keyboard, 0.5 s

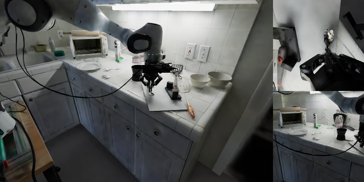R 86 388 680, 1 100 1, -100 1 -8, 6. Camera 419, 1 51 86, 100 -1 0

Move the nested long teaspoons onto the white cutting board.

> f10 x6
